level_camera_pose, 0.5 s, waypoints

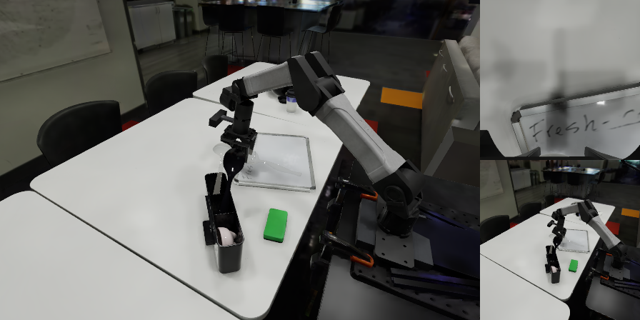R 33 518 745, -14 99 1, 36 4 93, 50. Camera 591, 0 58 81, 100 -1 0
R508629436486599501536504593050

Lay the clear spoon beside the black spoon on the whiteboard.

R510639435490599494532509594015
